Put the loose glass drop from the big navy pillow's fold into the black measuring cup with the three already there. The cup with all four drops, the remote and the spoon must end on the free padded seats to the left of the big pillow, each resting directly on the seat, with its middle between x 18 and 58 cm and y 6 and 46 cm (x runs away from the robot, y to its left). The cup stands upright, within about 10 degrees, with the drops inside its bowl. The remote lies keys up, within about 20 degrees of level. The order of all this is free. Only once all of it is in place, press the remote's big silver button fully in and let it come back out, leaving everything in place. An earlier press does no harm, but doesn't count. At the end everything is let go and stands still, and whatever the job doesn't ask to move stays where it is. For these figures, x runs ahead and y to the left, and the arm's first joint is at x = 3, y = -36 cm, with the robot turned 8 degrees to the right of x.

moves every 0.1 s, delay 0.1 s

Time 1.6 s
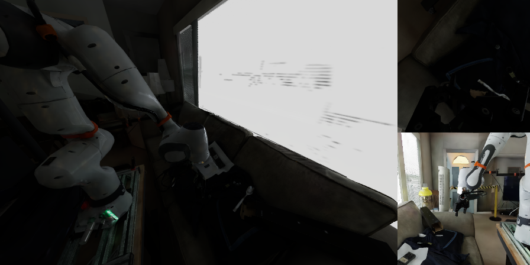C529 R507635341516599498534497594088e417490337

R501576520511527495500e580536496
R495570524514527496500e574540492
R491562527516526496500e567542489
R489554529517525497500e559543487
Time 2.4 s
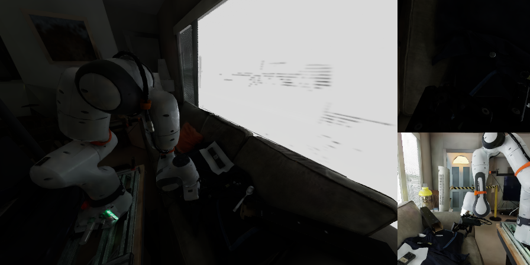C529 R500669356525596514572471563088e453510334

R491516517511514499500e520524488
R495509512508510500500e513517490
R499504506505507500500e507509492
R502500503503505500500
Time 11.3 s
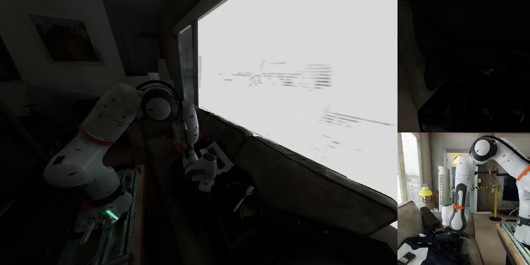C529 R513690368500600497592501540046e461526359

R500498501
R501503502
R501506502
R501509502
R501512502
R502516502
R502516502
R502516502
R501515502
R501515502
R501515502
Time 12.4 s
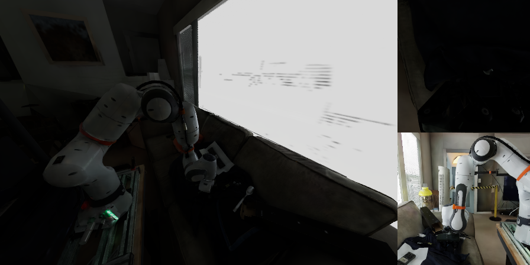C529 R513690368501600497592501540046e461526359

R501514502
R501508502
R500502502
R500497501
R499492501
R499492501505499502500
R499493501509499505500
R499493501509499505500
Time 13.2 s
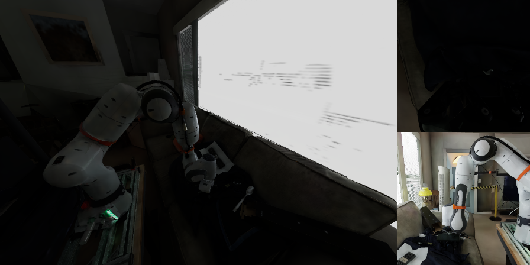C529 R513690368500600499592500539046e462527357

R499493501507498504500
R500493501504498502500
R499493504502497502500
R497494506502497502500
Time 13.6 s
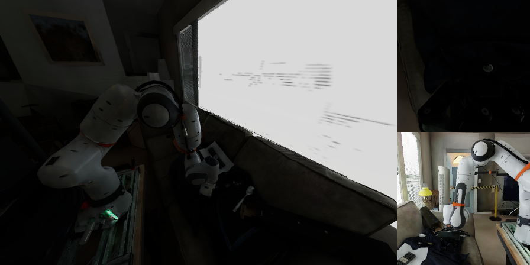C529 R514690367499600504593500538046e464526350

R497494506502497502500
R498494505501497502500
R499495503
R499497501
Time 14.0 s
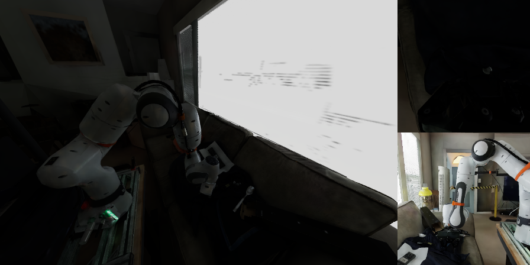C529 R513689369497600505592501540046e463526350

hold
hold
R499501498
R499501498
R499501498
R499501498
R499501498
R499501498
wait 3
R499505499496500497500
R500509499491500495500
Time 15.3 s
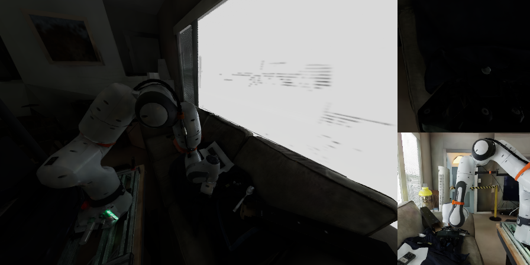C529 R513688368497600505591501541046e463525351

R501512500491500495500
R502514505494501495500
R503515506497501496500
R505516502499502497500
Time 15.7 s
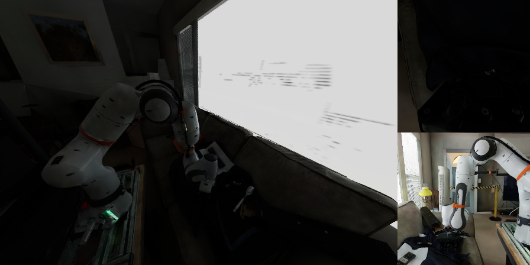C529 R512690368498600498591502542046e462526357

R505515500499502497500
R505515500499502497500
R505515500499502497500
R505515500499502497500
R505515500499502497500
R505515500499502497500
R505509500499502498500
R504503500499502498500
R504498499499502498500
R503493499499502498500
R503493499499502498500
R502493500499502498500
R502494500499502498500
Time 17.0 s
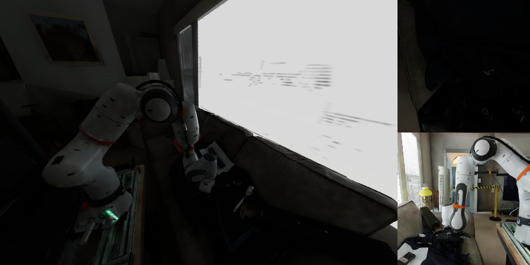C529 R513689368500600498591501542046e462526358

R501495501
R501500501
R501504501
R501507502
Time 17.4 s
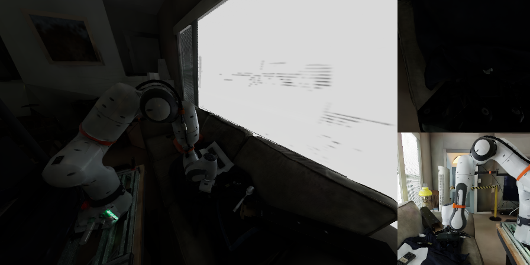C529 R513689368500600497591501542046e461526358

R501511502
R502514501
R503516501
R504515501
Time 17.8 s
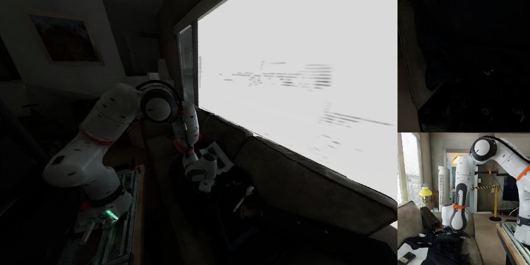C529 R512690368500600497591502542046e462526358

R504514501
R504513501
R504513501
R504513501
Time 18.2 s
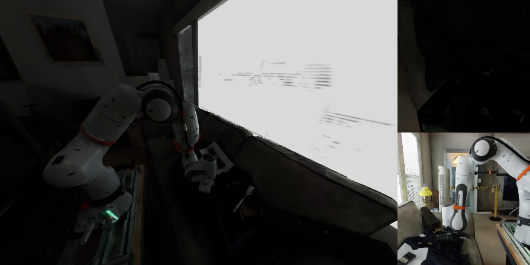C529 R512691368500600497591501541046e462527358

R504512502
R504506501
R503501501
R503495501
R502490501
R502490501
R502491501
R502491501
R502491501
R502495501
